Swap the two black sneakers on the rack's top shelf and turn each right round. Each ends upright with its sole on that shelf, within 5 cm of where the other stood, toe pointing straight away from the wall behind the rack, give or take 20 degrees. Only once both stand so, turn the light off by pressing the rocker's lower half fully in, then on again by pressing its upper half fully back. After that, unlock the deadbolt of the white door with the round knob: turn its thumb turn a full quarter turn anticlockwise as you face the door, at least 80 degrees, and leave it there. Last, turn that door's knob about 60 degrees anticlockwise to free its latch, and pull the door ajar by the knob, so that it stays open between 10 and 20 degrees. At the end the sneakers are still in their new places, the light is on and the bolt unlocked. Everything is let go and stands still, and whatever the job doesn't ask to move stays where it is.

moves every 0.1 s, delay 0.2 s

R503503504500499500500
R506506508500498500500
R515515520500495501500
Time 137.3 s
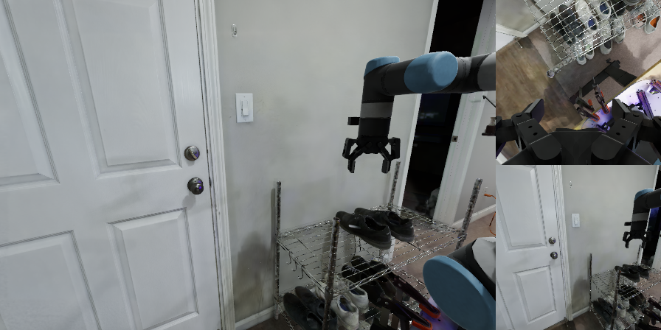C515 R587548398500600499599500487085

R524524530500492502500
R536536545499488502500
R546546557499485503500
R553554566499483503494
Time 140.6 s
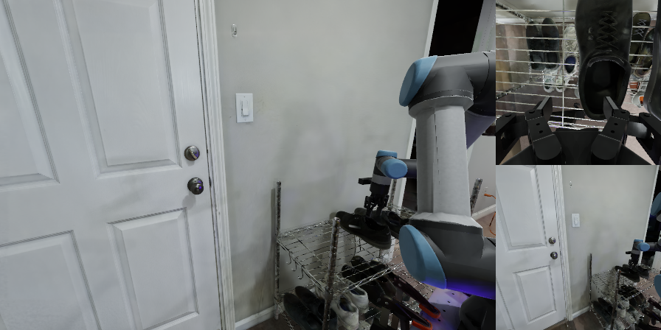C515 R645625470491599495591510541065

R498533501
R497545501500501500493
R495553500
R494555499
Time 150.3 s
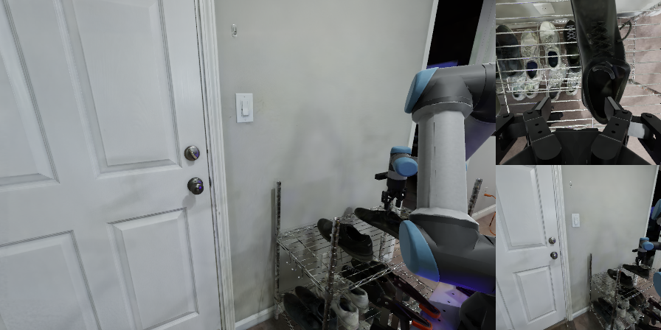C515 R677623484504600502595495531068

R503504500
R502504500
R501503500
R501502500
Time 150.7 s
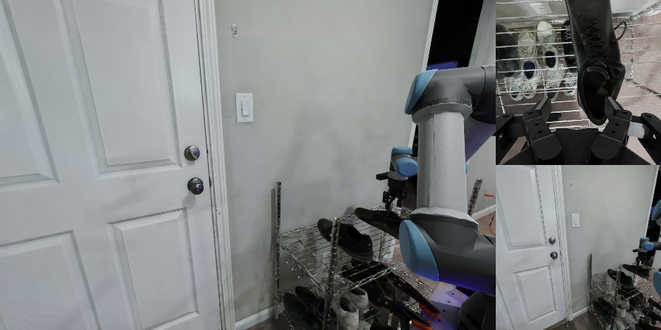C515 R679624484505600502595495531068

hold
hold
hold
hold
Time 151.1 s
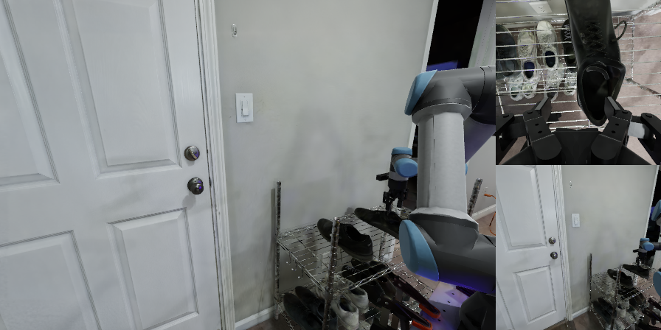C515 R679625484505600502595495531068

R499504502500500500473
R499508504500500500473
R498520508500499499473
R497532512
R498544511500499499485
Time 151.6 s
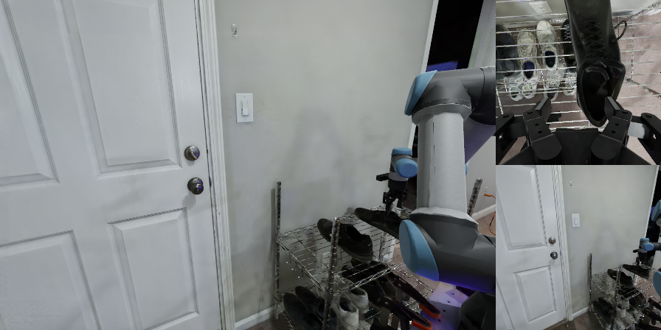C515 R680626485505600502595495531062

R499553510
R499555507
R500554505
R500547503
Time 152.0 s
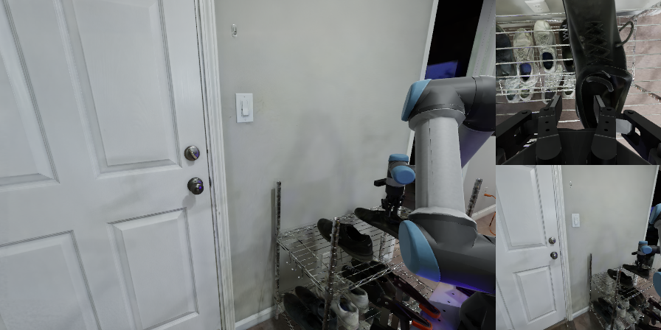C515 R680635487505600502595494532041

R500539502
R500529501500499500460
R499520501500499500460
R499513501500500500460
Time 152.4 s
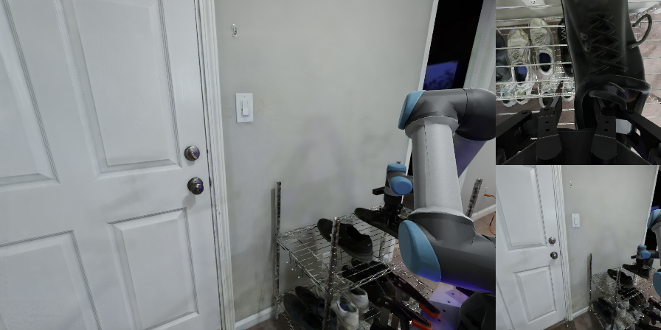C515 R680647488505600502595494532041

R499508501
R499504500500500500471
R499502500500500500486
R499501500500500500493
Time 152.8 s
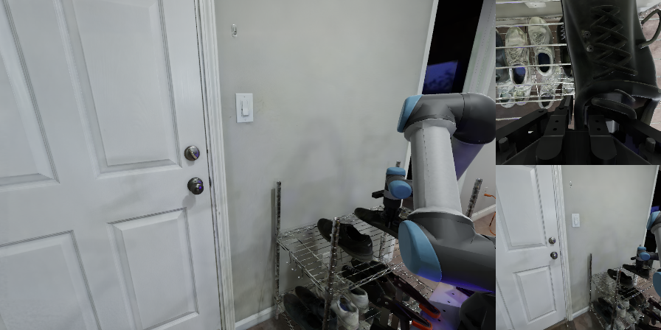C515 R680651488506600502595494532011

R499501500500500500493
R499501500500500500493
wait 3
R499496500
R499490500
R499476500
R499463500
R499460500
R499462500
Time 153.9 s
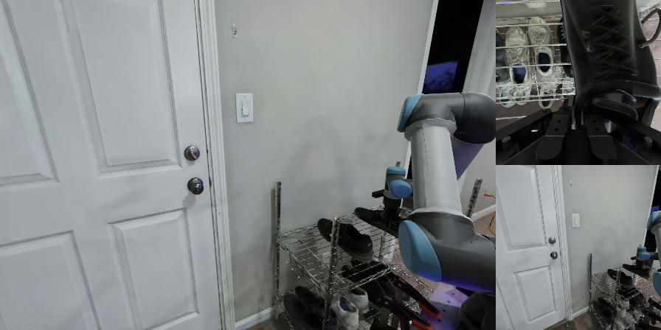C515 R680649488505600501595494532008

R499471500
R499480500
R499487500
R499492500
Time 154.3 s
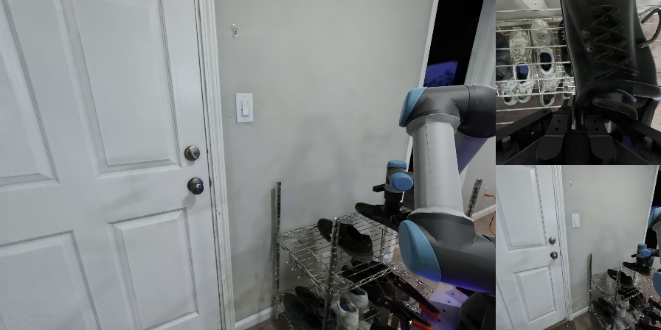C515 R680641488505600501595495532008

R499494500
R499495500
R499497500
hold
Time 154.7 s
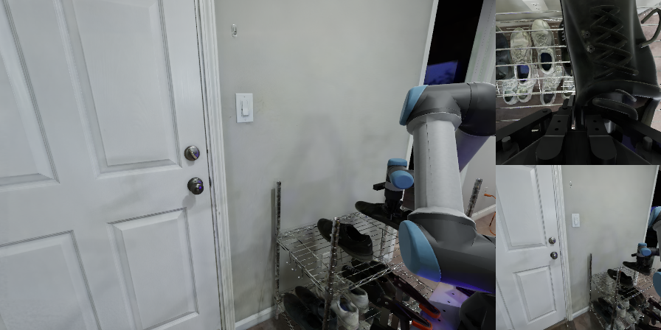C515 R680639488505600501595494532008

hold
hold
hold
hold
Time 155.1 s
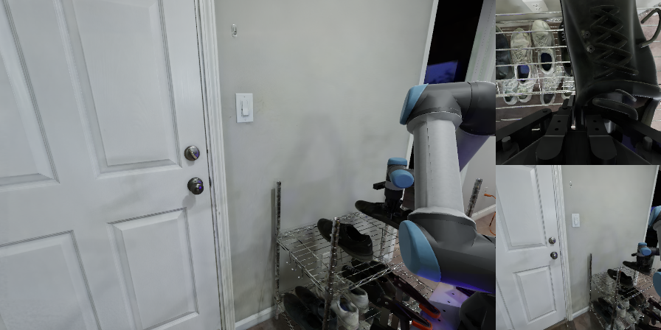C515 R680638488506600502595494532008

R498501500500504500493
R496501500500508501493
R489501501500521501493
R482501501500532501493
R474501503500547501493
R468500506500558500492
R464500510500566500492
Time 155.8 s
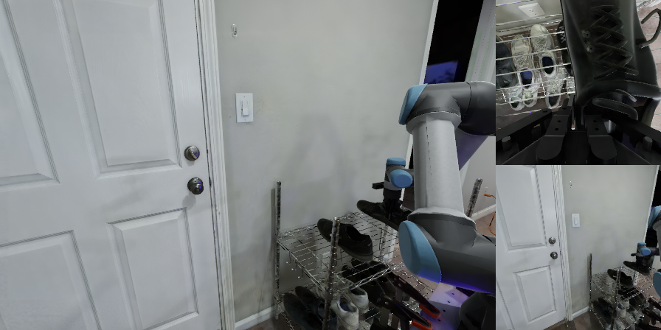C515 R677638488505600501598495518008

R463500514500571500492
R463500519500573500492
R464501522500574500492
R466502525499575500492
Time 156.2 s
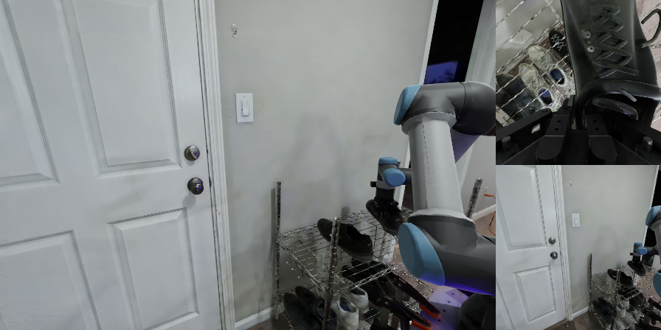C515 R669638490505600498594495466008

R469502527499575500492
R472503529499575501492
R475503529499575501492
R479505529500575501492
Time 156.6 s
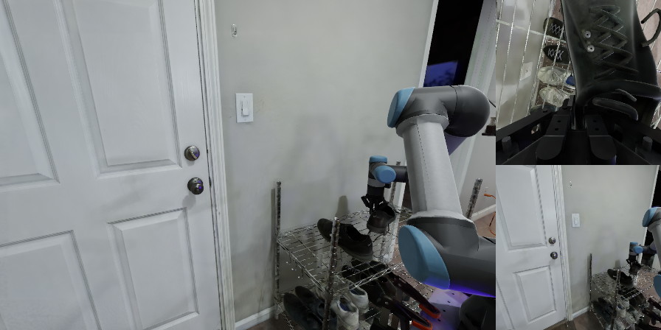C515 R661638496503600496556495418008

R481506528499575500492
R485508525499575500492
R487510522499575500492
R489512516499575501492
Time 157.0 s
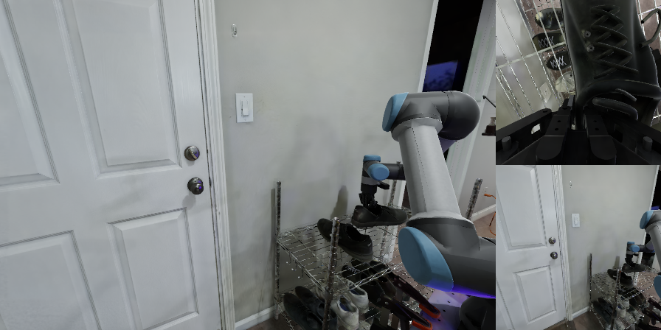C515 R656638503500600495497495400008

R490513512500575501492
R489516506500571501492
R488518501500566501492
R488523498499554500492
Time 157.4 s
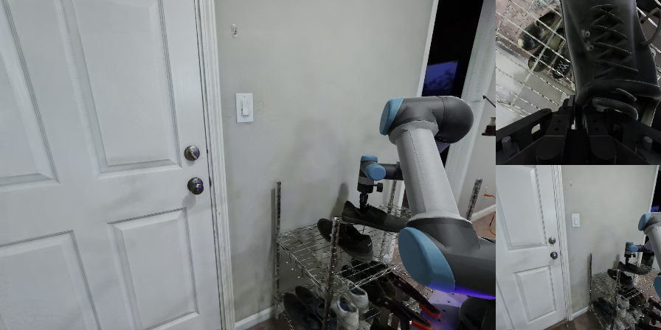C515 R653640507497600496439495421008

R488526495499542501492
R491528495499528500492
R493528496499517501492
R496523497499509500492
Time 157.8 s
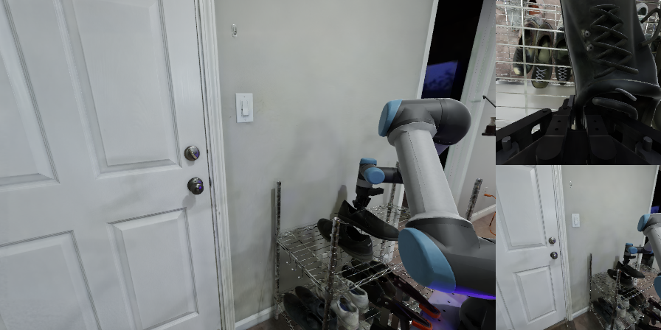C515 R650644508495600498409495458008

R497519498499504501492
R498514498499502500533
R499510498500501500533
R499507499500500500533
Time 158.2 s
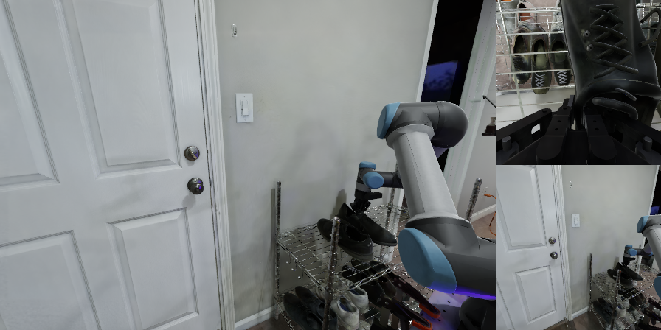C515 R649648507495600499405495468008

R499506499500500500533
R499505498499500501524
R499505498499500501509
R500504498
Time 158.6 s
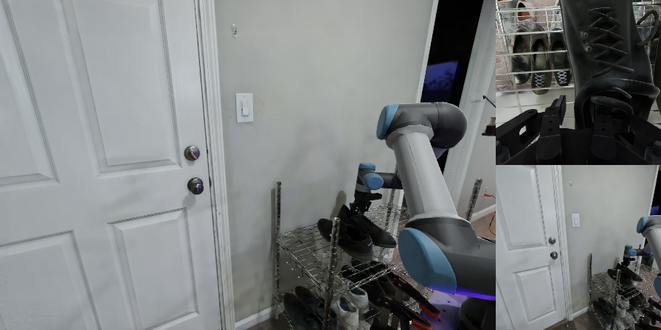C515 R649649508495600499405495469036

R500502499
hold
hold
hold
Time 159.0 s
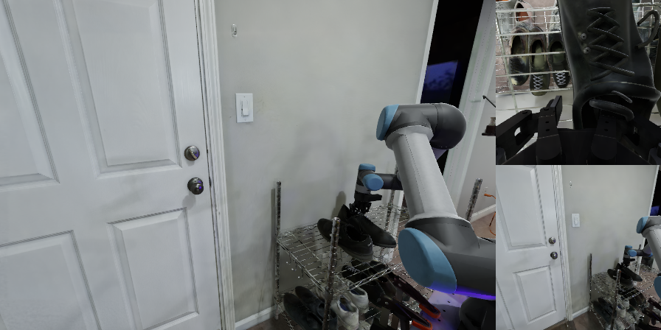C515 R649651507494600498405494469041

R501498501
R501499501
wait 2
R501494501
R501490501
R501475501
R502460501
R502439500
R501423499
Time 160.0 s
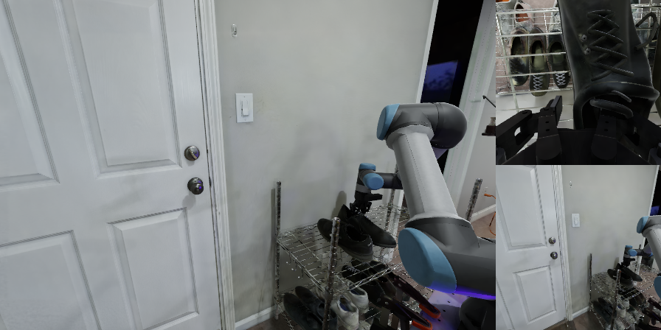C515 R649649507494600498405493469041

R492418488501499500507
R483418478501498500507
R466431460500497501518
R451445445500496501518
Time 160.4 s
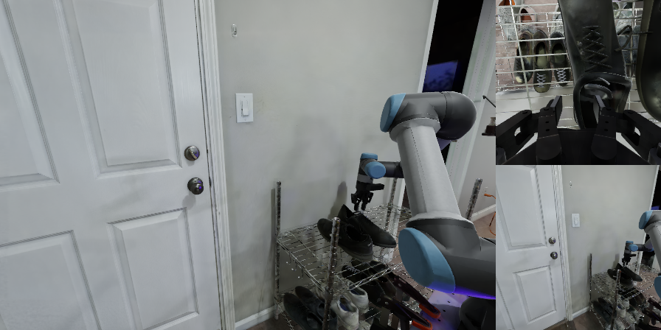C515 R649633506494600498405494469041

R438461431499495501520
R429473422499494502518
R425485416499494502512
R422493413500494502509
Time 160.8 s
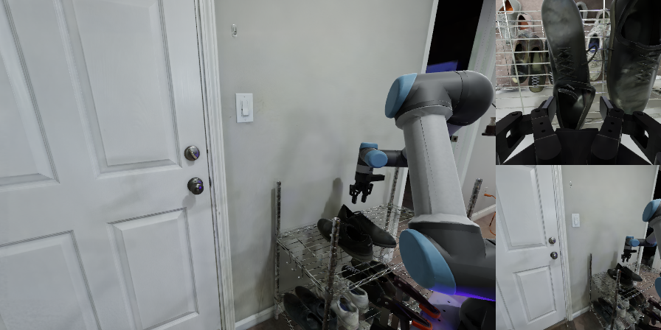C515 R637619493493600497406493465059

R428499419500494502500
R434502425500495502500
R448503441500496501500
R460502455500497501500
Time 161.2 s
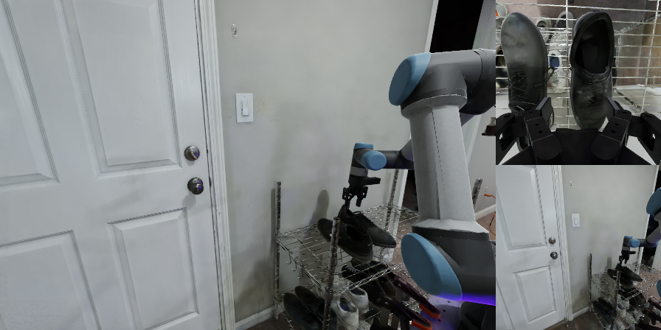C515 R619617473491600496408491461068

R474501471
R484500482
R491500490
R495499494
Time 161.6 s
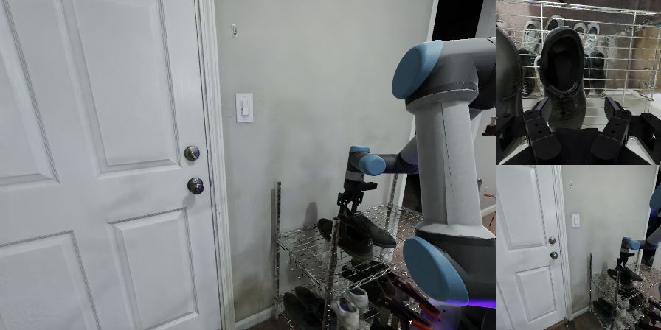C515 R610618464491599496409490459068

R497499497
R497499498
R498499499
hold
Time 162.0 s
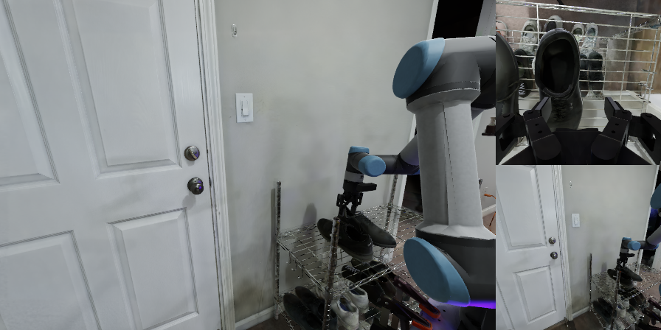C515 R609618463491599496410490459068

hold
hold
hold
hold
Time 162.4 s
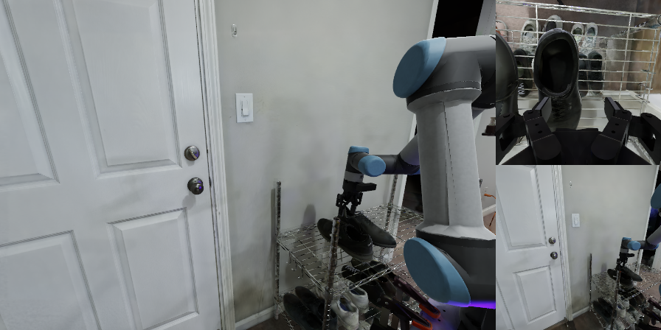C515 R609618462491599496410490458068

R502504496500500500479
R504507493500500500479
R508517483499500500479
R513526474
R514537471499500500491
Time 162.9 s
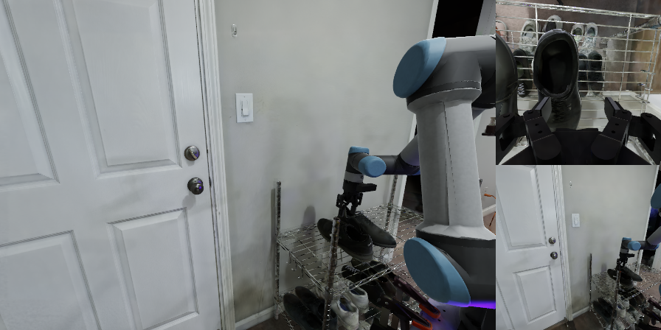C515 R609618462491599496410490458062

R513546470
R509555476
R504562482
R501563488
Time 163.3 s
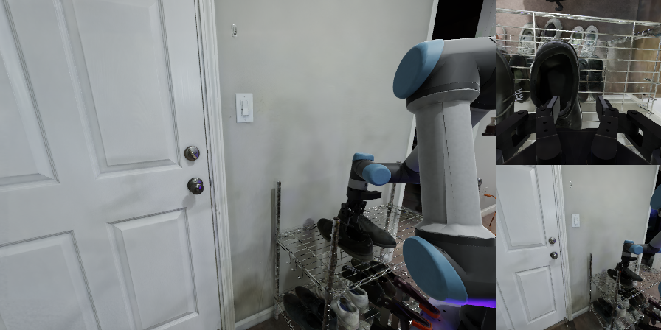C515 R611626456491599496410490458047

R498563492
R498555494
R497547495
R498535496499500500460
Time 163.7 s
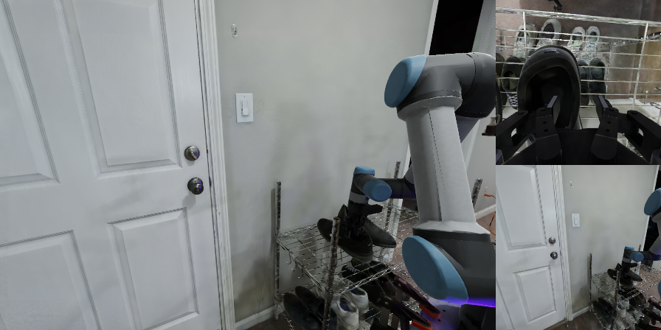C515 R611640453491599496410490458047

R499526497499500500460
R499517497499500500460
R500512498
R500508498499500500465
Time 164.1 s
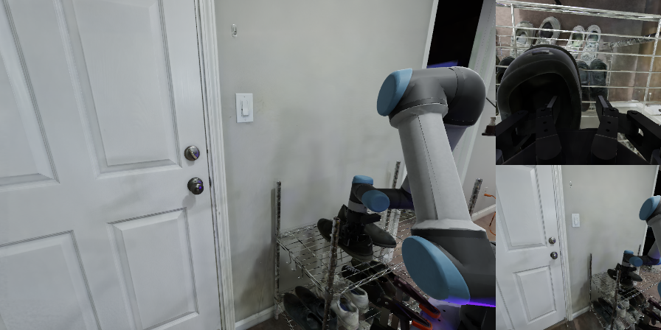C515 R611649452491599496410490458041

R500506498500500500480
R500504499500500500493
R500504499500500500493
R500503499499500500493
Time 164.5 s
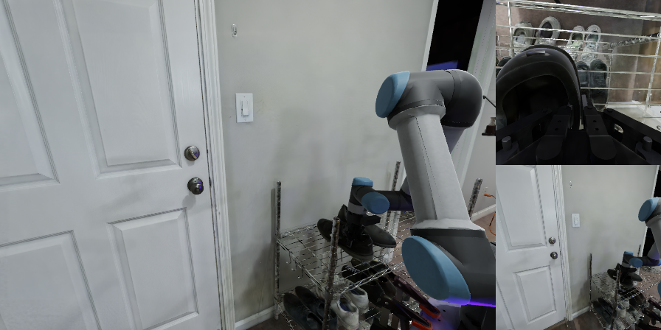C515 R611650452490599496410490458008

R500503499
R500503499
R500503499
R500497499
R500490499
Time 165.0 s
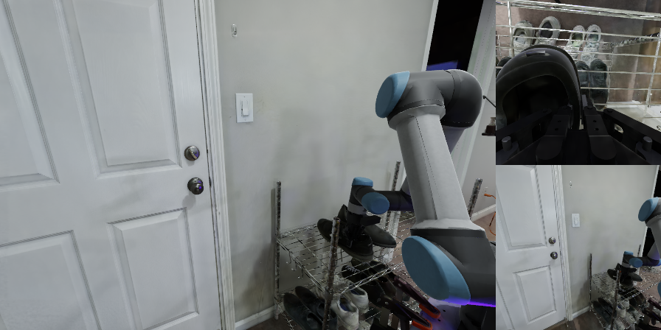C515 R611650452491599496410490458008

R500469499
R501450499
R501434500
R501424500
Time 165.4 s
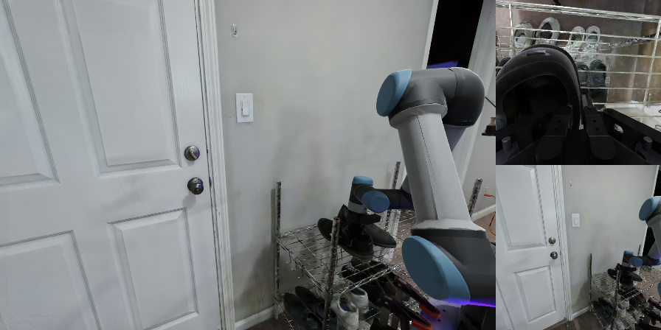C515 R611648452490599495410489458008

R501432500
R501443501
R501461501
R501476501
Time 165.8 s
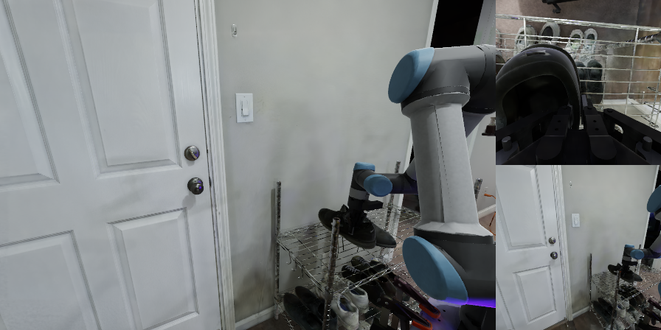C515 R611632451490599495410489459008

R501486502
R501493502
R501496502
R501497502
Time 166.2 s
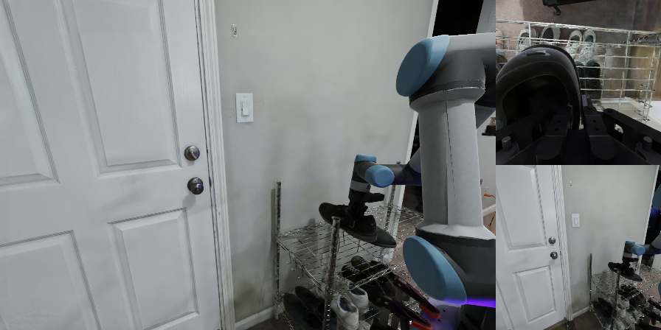C515 R611625451490599495410489459008

R501498502
R501499502
hold
hold
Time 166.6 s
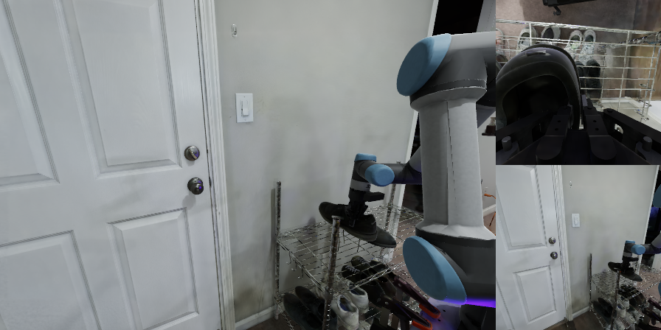C515 R611624451490599495410489459008

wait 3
R504497501
R508493502500498500493
R523483507500491500493
R536475511501483500493
R555471517501470500493
R570470523501459500493
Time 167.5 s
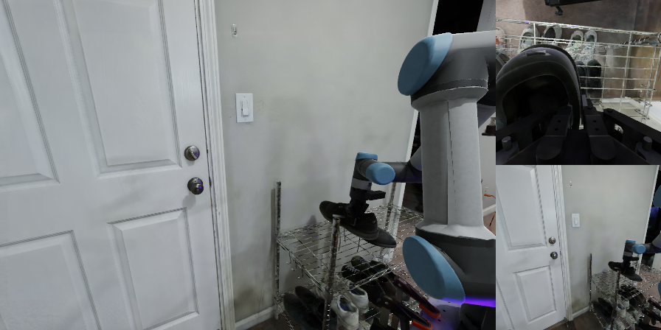C515 R613622452491599495411489456008

R581476530500448500493
R588482536500441500493
R590489543500437500493
R590494548499434500493
